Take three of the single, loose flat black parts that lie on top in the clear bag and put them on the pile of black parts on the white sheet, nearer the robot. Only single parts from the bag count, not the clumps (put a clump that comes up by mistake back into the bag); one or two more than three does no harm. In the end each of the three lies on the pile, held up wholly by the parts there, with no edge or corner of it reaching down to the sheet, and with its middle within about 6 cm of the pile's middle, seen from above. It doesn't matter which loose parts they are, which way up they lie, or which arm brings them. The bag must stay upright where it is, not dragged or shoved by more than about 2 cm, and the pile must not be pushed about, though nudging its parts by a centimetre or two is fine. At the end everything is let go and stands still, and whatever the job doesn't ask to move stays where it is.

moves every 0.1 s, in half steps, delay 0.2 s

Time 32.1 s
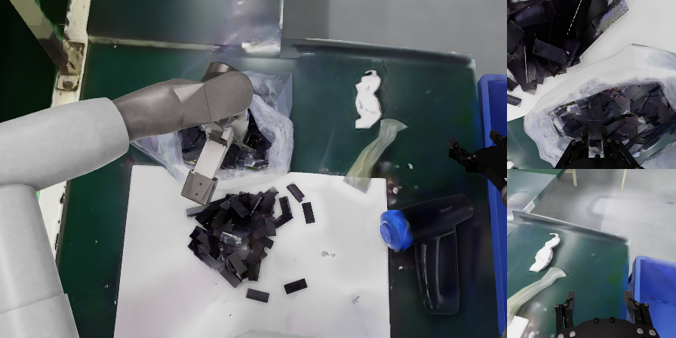C573 R602741338482559579598502521070e595730213 L497755339505599510408500540017e433653294

L503496501
L503496501
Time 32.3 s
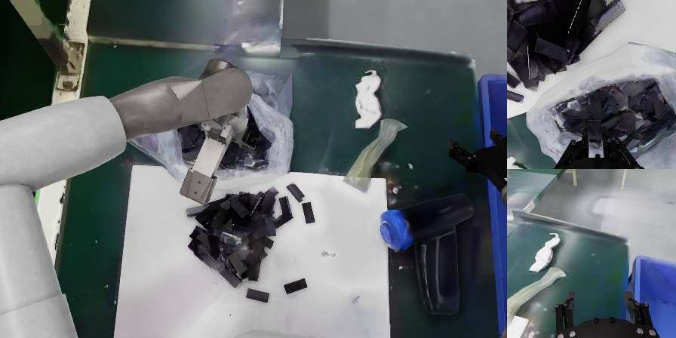C573 R602741338482559579598502521070e595730213 L497753339505599510408500540017e433652294

L503496501
L503496501
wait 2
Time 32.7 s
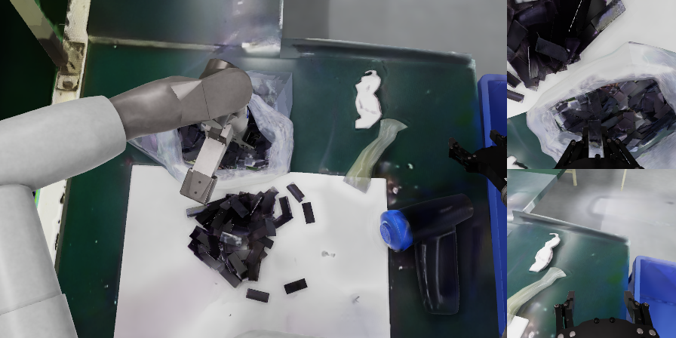C573 R602741338482559579598502521070e595730213 L497753340505599511408500540017e433652294

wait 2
L505500479500502500490
L508500460500504500490
L514498432500508500490
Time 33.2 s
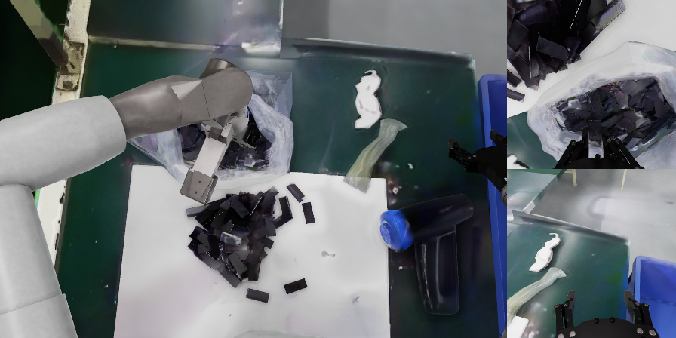C573 R602741338482559579598502521070e595730213 L498753339505599511409500541016e433652293

L515498414500510500490
L518498398500512500490
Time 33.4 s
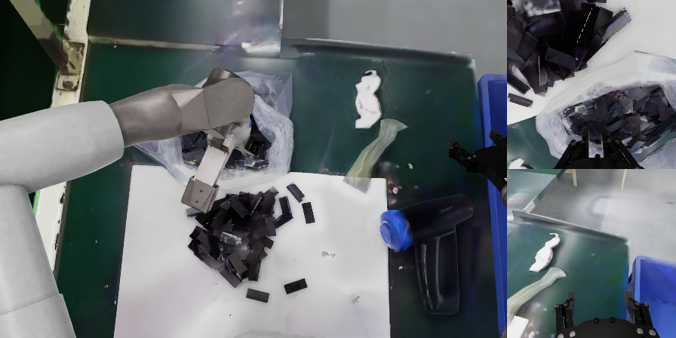C573 R602741338482559579598502521070e595730213 L499753336505599511409500542016e432651293

L518498394500514500490
L518504398498514501490
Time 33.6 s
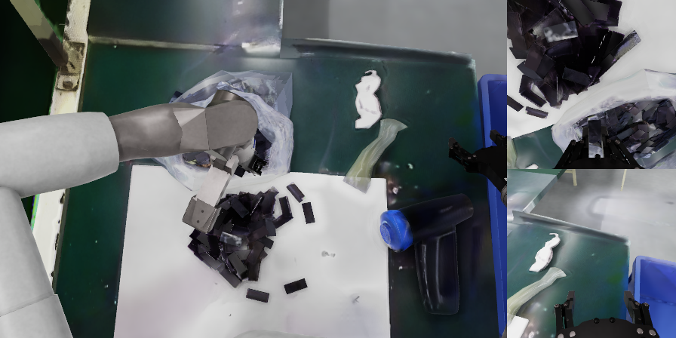C573 R602741338482559579598502521070e595730213 L501752325506599511411500545016e430650292

L516508405498514501504
L513520430500510500490
